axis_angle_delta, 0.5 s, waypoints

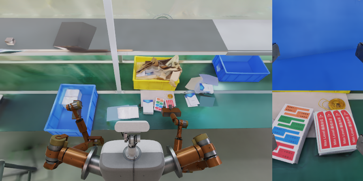R 487 -344 101, 79 -1 -62, -1 -100 0, 84. L 437 457 123, 34 -1 -94, 94 1 34, 84. Camera -162 -3 1380, 55 -3 -84, -2 -100 2

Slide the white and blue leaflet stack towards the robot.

right position: 6.4 12.6 0.8; rotation: 0.02 1.00 -0.03 16.3; gripper: 5.5
left position: 0.0 0.0 0.0
